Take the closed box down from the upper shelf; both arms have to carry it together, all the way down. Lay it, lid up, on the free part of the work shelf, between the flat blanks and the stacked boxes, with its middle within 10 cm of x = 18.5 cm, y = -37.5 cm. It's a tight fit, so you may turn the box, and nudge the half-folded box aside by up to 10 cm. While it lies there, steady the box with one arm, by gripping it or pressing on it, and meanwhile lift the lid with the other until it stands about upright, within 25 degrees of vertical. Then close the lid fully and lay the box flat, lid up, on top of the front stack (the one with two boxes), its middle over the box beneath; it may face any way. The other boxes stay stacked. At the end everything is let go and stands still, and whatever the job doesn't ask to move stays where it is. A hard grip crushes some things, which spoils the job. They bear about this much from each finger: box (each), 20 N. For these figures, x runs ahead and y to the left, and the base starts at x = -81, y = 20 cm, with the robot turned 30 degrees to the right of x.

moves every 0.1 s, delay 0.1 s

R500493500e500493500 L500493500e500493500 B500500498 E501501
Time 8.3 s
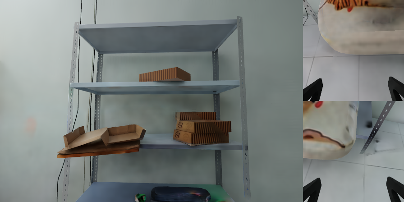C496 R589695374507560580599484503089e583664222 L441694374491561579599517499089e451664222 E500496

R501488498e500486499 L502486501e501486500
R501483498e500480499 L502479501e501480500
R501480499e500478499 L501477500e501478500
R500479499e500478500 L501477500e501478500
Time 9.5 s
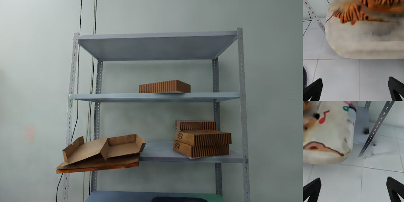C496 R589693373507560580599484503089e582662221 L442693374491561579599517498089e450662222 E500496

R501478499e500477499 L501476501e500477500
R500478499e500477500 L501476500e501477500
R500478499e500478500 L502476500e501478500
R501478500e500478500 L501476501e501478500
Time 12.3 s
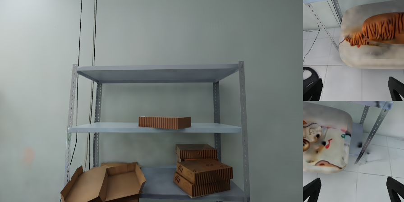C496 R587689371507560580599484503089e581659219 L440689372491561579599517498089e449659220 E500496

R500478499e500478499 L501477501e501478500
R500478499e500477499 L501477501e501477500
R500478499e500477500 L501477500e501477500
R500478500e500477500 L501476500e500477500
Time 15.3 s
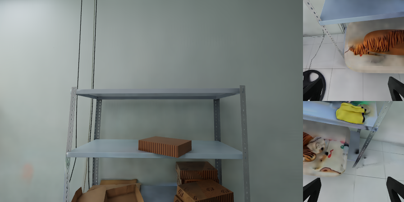C496 R588693372507560580599484503089e582663220 L441692372491561579599517498089e450663221 E500496

R501477500e500477500 L500477501e500477500
R500477500e500477500 L500478500e500477500
R501477500e500477500 L500477500e500477500
R500477500e500478500 L500478500e500478500
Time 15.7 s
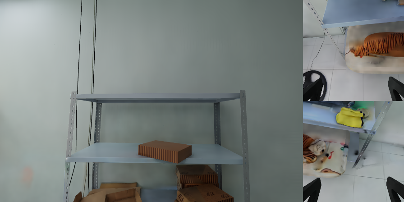C496 R591690373507560580599484503089e585660221 L444690373491561579599517499089e453660222 E500496

R500477501e500478500 L500478500e500478500
R500478501e500477500 L500478500e500477500
R501478500e500477500 L500478500e500477500
R500478500e500477500 L500478500e500477500
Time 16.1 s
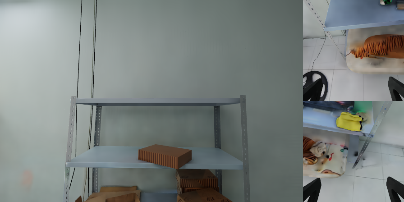C495 R585692376507560580599484504089e580662224 L438692376491561579599517499089e448662224 E500496

R500478500e500478500 L500478500e500477500
R500478500e500477500 L500477500e500477500
R500478500e500477500 L500477500e500477500
R500478500e500477500 L500477500e500477500
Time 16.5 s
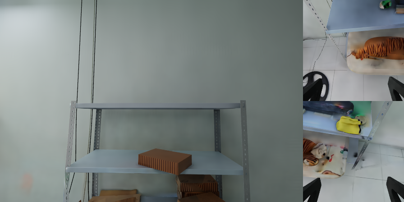C497 R587693374507560580599484504089e582663221 L440693373491561579599517499089e450663221 E500496

R500478500e500478500 L499478500e500478500
R500485500e500485500 L500485500e500485500
R500492500e500492500 L500492500e500492500
R500497500e499497500 L500497500e500497500
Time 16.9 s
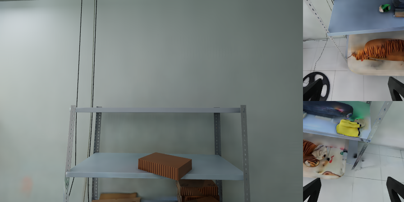C495 R588690369507560580599484503089e582661216 L442690369491560579599517498089e450661217 E500496

Re500499500 Le500499500
Re500499500 Le500499500
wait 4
E500661
E500661
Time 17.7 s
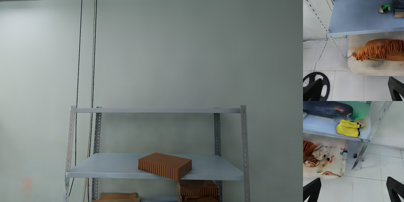C495 R588691369507560580599484503089e582661216 L442690369491560579599517498089e450661217 E500504

E500622
E500547
E500507
hold
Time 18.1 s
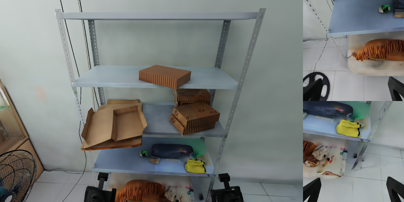C528 R584688367508560579599484501089e575658215 L438687370492560579599517497089e444658218 E500528

hold
R496485502499499505500 L507495502501500499500
R492471504498499509500 L514491506503501499500
R490460505498499512500 L519488508504501498500
R491468507500499508500 L516489507503501498500
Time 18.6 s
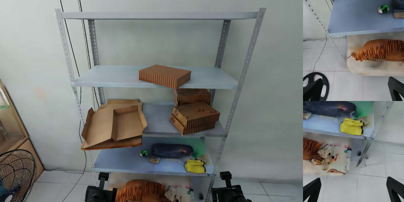C528 R583681367502564577600494503089e575658217 L441687371494560580599516496089e445658218 E500528

R489470506499498508500 L516488507504501498500
R489469504497498510500 L516487508504501499500
R488461505497498512500 L519486509504501499500
R492469507500499508500 L516489507503501498500
